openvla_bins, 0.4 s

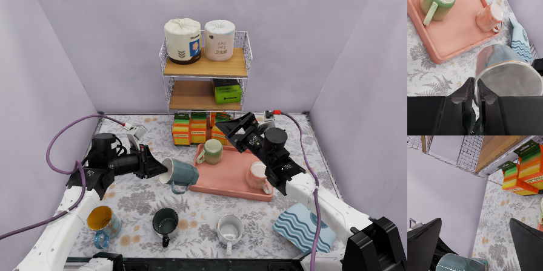R 73 -19 737, -56 -61 57, 40 40 82, 90. L -131 105 708, 79 -12 60, 61 3 -79, 7. Camera 862, 0 -64 -77

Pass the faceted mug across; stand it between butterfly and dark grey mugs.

125 113 149 123 174 117 255 94 146 123 128 94 177 0
